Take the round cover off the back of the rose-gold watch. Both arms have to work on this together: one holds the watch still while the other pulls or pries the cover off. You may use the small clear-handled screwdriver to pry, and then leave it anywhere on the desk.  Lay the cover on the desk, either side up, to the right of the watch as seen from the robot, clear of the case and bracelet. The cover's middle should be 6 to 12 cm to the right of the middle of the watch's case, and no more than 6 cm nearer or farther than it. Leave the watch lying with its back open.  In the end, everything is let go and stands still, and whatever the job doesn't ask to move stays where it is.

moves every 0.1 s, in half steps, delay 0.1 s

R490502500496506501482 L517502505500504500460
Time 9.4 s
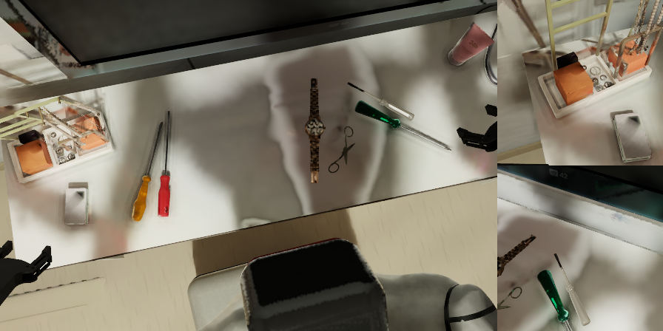C581 R605719305465581546579499562062e602677234 L405722248507584554599500487062e444679193

R480502500494514501482 L536504511502506498460
R457506500489524504488 L571510520505512497460
R445510499483532505500e463514491 L595514527505518495469e553512482
R433512501481538504500e458514494 L619518536505522493481e562510478
R435512499479544504500 L620518534507520495495
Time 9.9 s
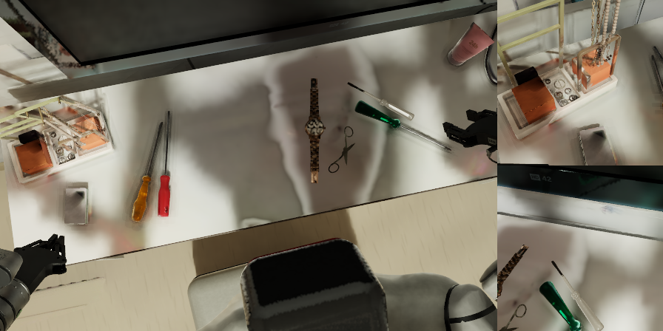C581 R595720305474586544592507539044e594680235 L423724254516582555597499474000e453681191

R427512500478544506500 L627518538507522493500
R422512503478542506500 L627518540507522493500
R422512503479544504500e456504528 L624518541507522493500e539486438
R424512503479544504500e474500529 L615518535507520495500
R432512503479542504500 L609520534507520497500
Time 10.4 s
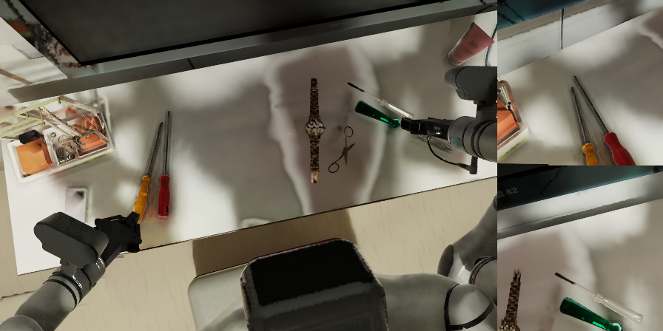C581 R578723305486593535599516499044e582682240 L454729263531577556589497455000e466681185

R430512502479542504500 L615518539507520495500e512490472
R426512504479542504500 L615518539507520497500e502494482
R429512506477542504500 L611522538507520497500
R429512508479542504500 L610524540507520497500
R427512508479542504500 L615522545507522495500e479508522
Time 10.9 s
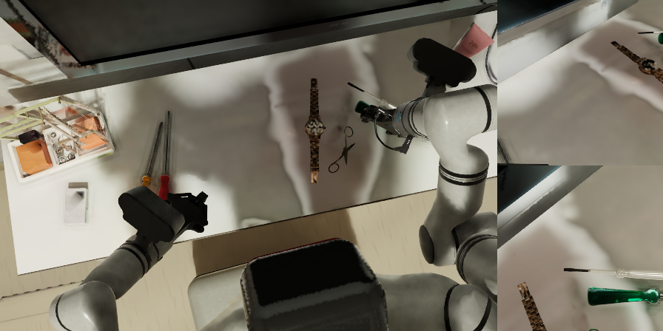C581 R561727305493598519588515455044e575679252 L485734273544573553578497438000e468680182

R429514508479542504500 L617518548509524496500e469510535
R427512510479542504500 L611522547509524498500
R432512513481540504500 L603520545507520497500
R436512514485536505500 L599516544507518497500e468510567
R449510510487528505500e489478535 L580512538506516499500e467506563
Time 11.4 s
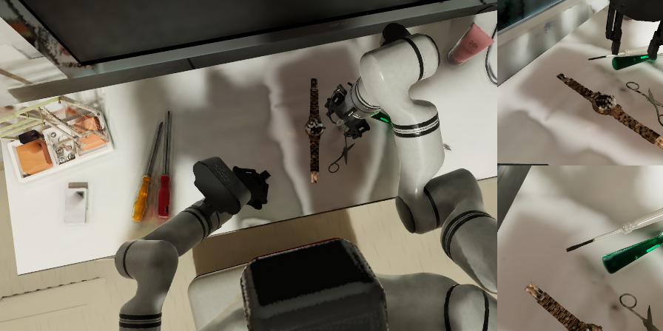C581 R544731307494600502562505421044e566674263 L514739284557568547565498424000e463682192

R460508508489522504500e500478533 L561512531506514499500
R477504512494516501500 L542508523504510499500
R484502509496510501500 L534504515502508498500e481498535
R491500506 L516500509e480498520
R497500504e511498506
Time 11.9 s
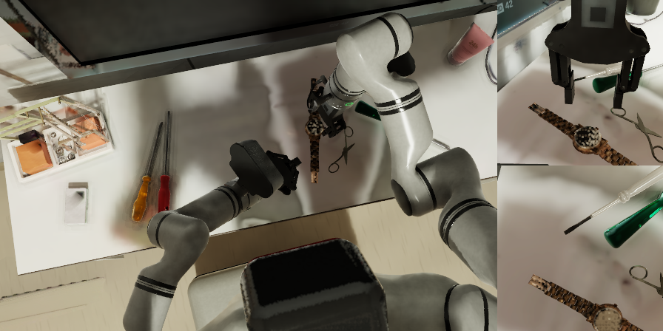C581 R536733308492600495548500412044e564670269 L527741290562565543557500418000e458683204

Re511500504
R504500503
R501500504
R502500502
hold
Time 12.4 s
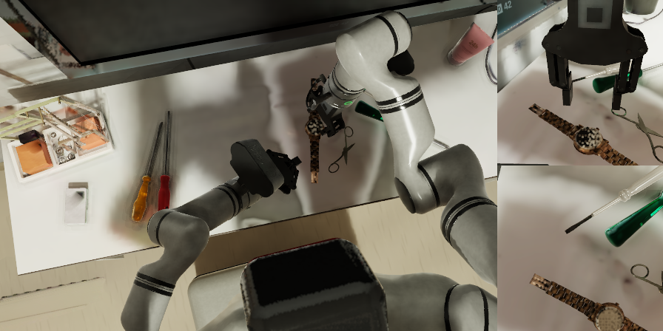C581 R536734309491600495548500412044e565669270 L527742290562565543557500418000e457683205

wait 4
R500506500 L513504509
R500512502502500498500 L523506517
R502520502503500496500 L541508529
R500526500503498496500e520502502 L552514537
R498530500501500496500e525500505 L546520536
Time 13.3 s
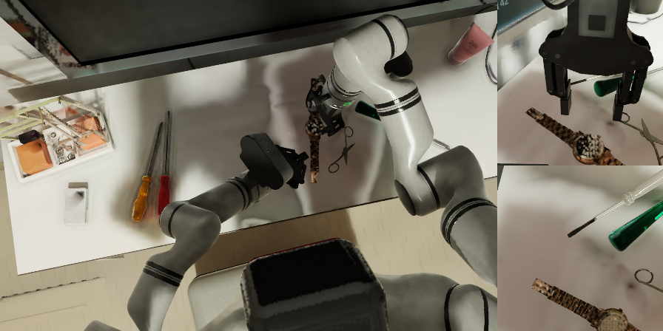C581 R536736309493600497548500412044e565670269 L532745294562566543558499418000e458682210

R503528505503500496500 L537522530
R503528505503500496500 L523524517
R500530500503500496500 L513522509
R498528500503500496500e513498505 L507516504e487490524
R498528500503500496500e519496508 L504512503e483490525
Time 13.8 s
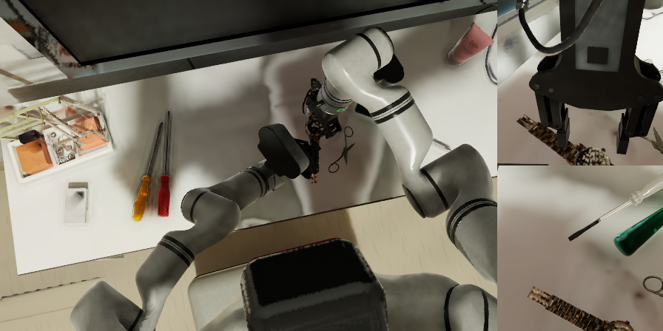C581 R537744310497600499548501412044e568670269 L538751298562566543557500418000e457680221

R504524503 L493508505
R502522502501500496500 L490510498
R500518500 L493508495
R494512501502500498500e512494511 L491512492e479490514
R496506499e516494511 L491512494e481490515
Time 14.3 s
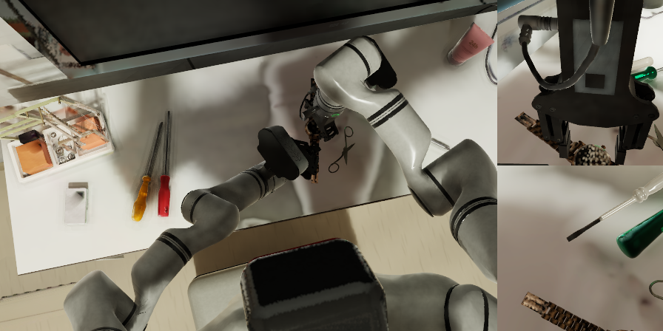C581 R537749310500600500548500412044e570670270 L538752299563564544557500418000e455679224

L488510498
L489510496
L491510494
L493510495
L493510495
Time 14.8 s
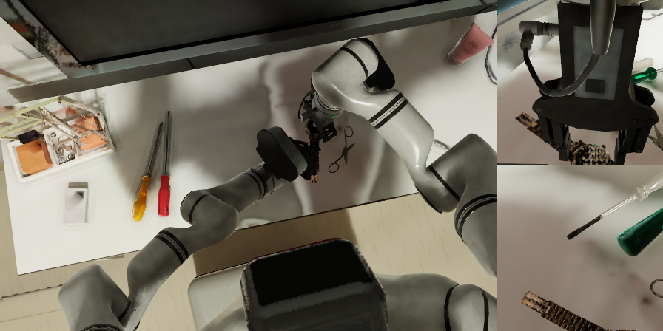C581 R537750310500600501548501412044e572669271 L538752299563564544557500418000e453678226

L493510495
L493510495
R498502500 L493510495
R498504498 L493510495
R499506496 L493510495
R499504496e510490512 L493510495
R498504498e513488517 L493510495
R503502505 L493510495
R501504504 L493510495
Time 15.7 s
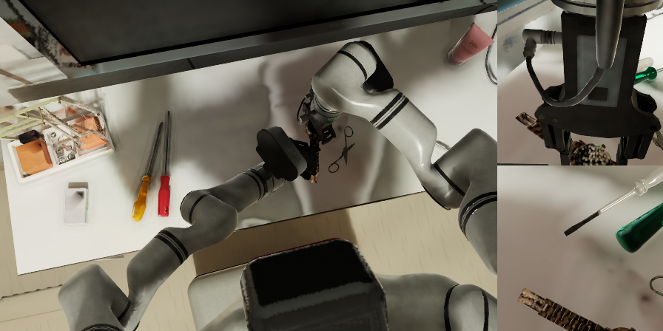C581 R537751309500600500548500412044e574668272 L538752299563564544557500418000e453678226

R500506500 L493510495
R500504500 L493510495
R498504500e507488514 L493510495
R498506498e507486516 L495510495
R500500500 L495510495
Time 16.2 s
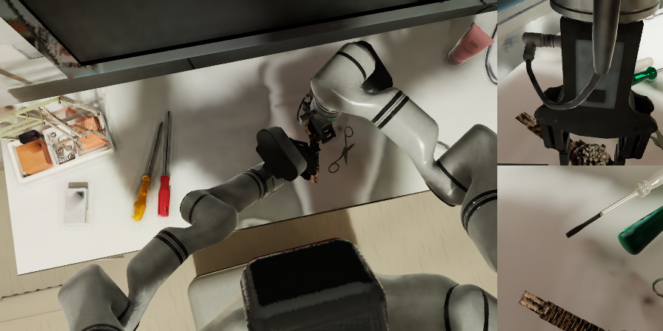C581 R537751310500600501548501412044e575667273 L538752299563564544557500418000e453678226

L493510495
L493510495
L493510495
R500502500500500500483 L493510495
R500502500500500500483 L493510495
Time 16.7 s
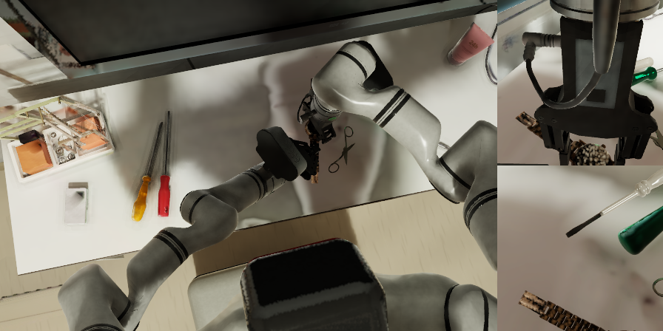C581 R537751310500600501548501412039e576667274 L538752299563564544557500418000e453678226

R500502500500500500489 L493510495
R500500500500500500493 L493510495
R500500500500500500493 L493510495
R500500500500500500493 L493510495
L493510495
L493510495
L493510495
L493510495
L493510495
R500496500 L493510495
R500494500 L493510495
R500490500 L493510495
R500488500500500500504 L493510495
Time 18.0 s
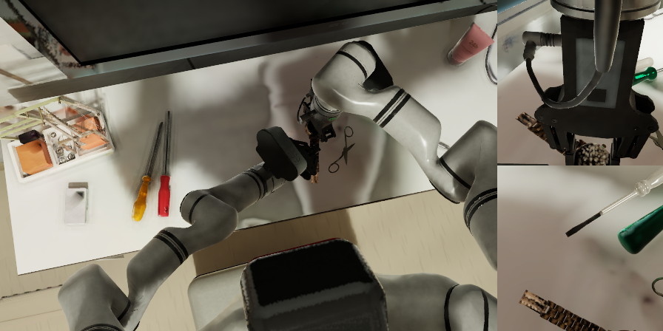C581 R537751309500600501548501412034e576666274 L538752299563564544557500418000e453678226

R500488502e511488515 L493510495
R502486502e511486515 L495510495
R501482504 L493510495
R501480504 L493510495
R501478506 L493510495
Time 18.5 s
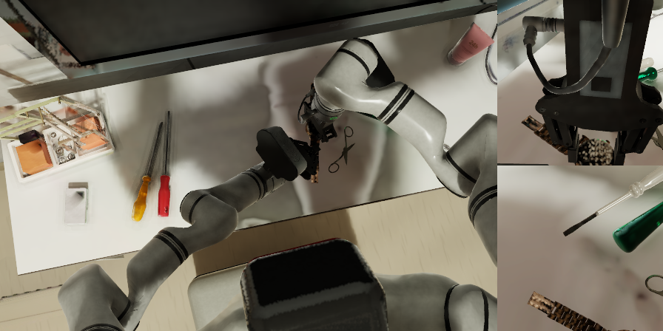C581 R537748309500600500548500412034e578665276 L538752299563564544557500418000e453678226

R501484506 L493510495
R500492502 L495510495
L495510495
L495510493
L495510493
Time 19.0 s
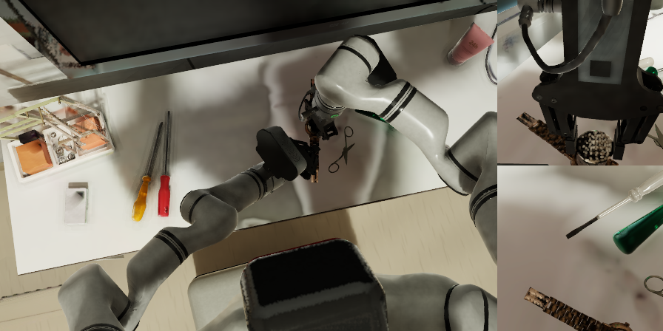C581 R537746309500600501548501412034e578664277 L538752299563564544557500418000e453677226

L495510493
L495510493
L495510493
L495510493
L495510493
L495510493
L495510493
R515498499 L501502496
R529494496 L504494501
R555494493 L502484498
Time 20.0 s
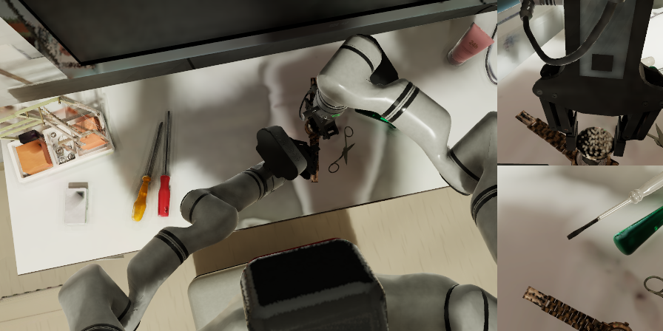C581 R538745309499600501548501412034e580664276 L537752299562565544557500418000e453678226

R565494489 L501476496
R574500488 L493466493502500498540
R572506488 L482464488502498498540e463494491
R569514489 L473468484500498500540e454490493
R567520489 L466472485504502503534
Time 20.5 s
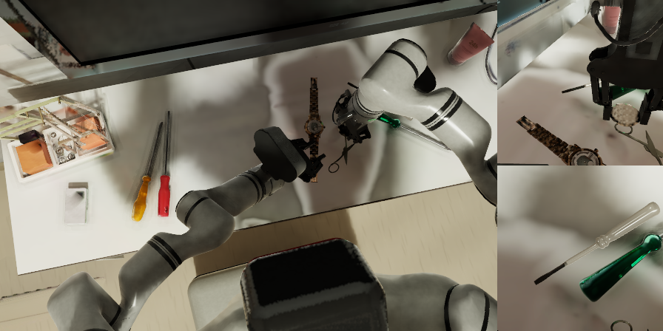C581 R553744307500600501549501413034e592666272 L536746296562565543558499418035e449677223

R553528492 L467476481502500500521
R542534492 L467480479500500500510
R524532495 L465482479
R515526497 L466480477
R504518499 L468484477
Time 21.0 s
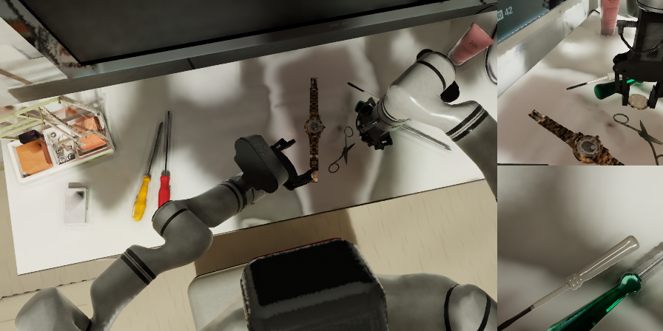C581 R564751306500600501548501412034e599667266 L528740291562565543557500418061e440675218

R501514496 L469486480
R498510498 L476490485
R498508498 L484492489
R498504498 L495494493
R498504498 L500494498
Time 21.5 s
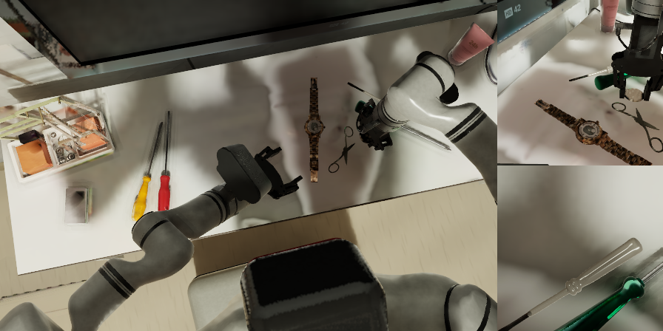C581 R564753306500600501548501412034e599668266 L521738287562566543558500418061e434673214

R498504498e493508495 L504496499
R498502498 L504496501
R499502496 L504494501
L504494501
L504496501
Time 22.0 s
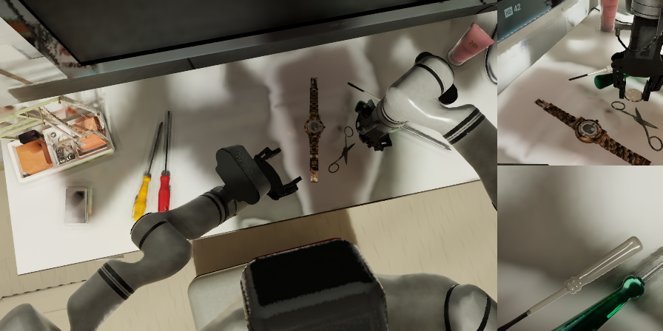C581 R564754305500600501548501412034e598668265 L521738287562565543557500418061e433673213

hold
R498500500500500500514
R500500500500500500511
R500500500500500500507
hold
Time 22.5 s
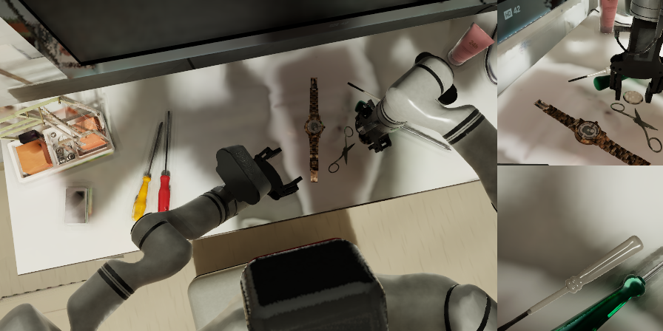C581 R564754305500600501548501412044e598669265 L521738287562565543557500418061e433673213

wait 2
R500488498
R502476498
R504456503
R509442504
R514436503
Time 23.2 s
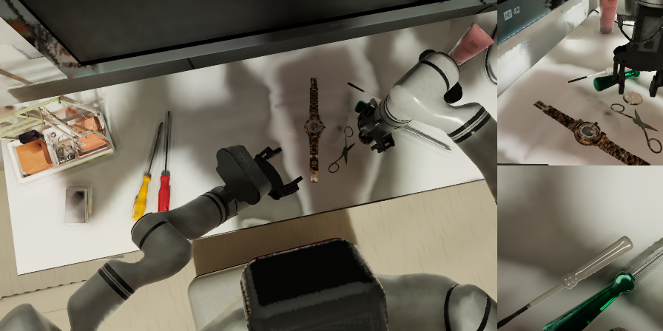C581 R564748304500600500548500412044e600667266 L522738287562565543557500418061e433673213

R519436498
R521450498
R521462498
R512480500e502500498
R506494501e496504497
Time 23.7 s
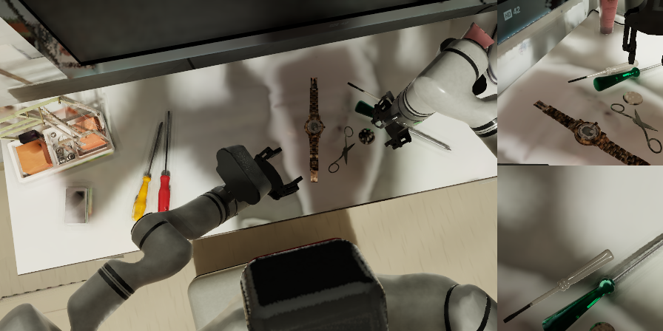C581 R568735304500600500548501412044e604664267 L522738287562565543557500418061e433673213

hold
hold
hold
hold
hold
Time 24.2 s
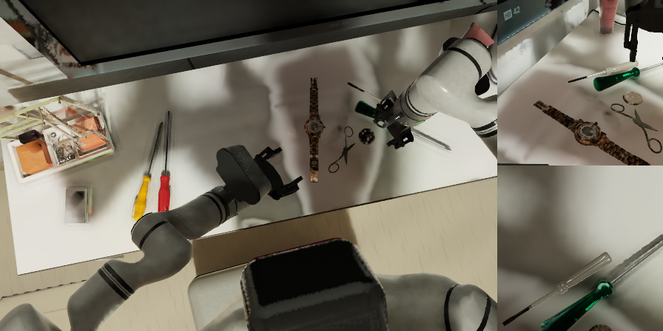C581 R568735304500600500548500412044e603665267 L522738287562565543557500418061e433673213

hold
hold
hold
hold
hold
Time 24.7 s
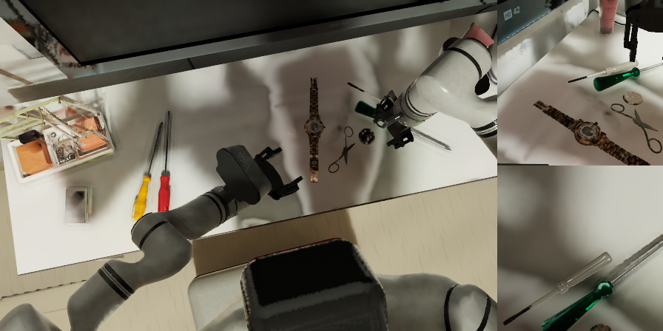C581 R568735304500600501548501412044e603665267 L522738287562565543557500418061e433673213

hold
hold
hold
hold
hold
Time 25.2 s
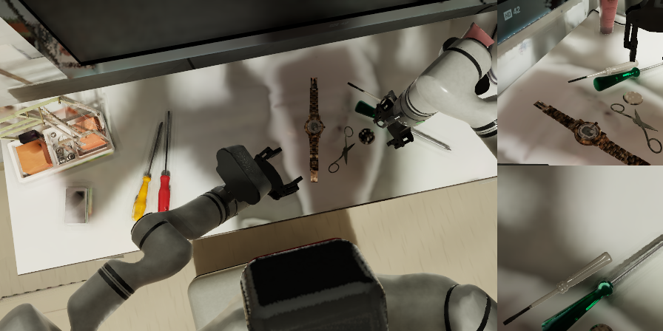C581 R568735304500600501548501412044e603665267 L522738287562565543557500418061e433673213

done
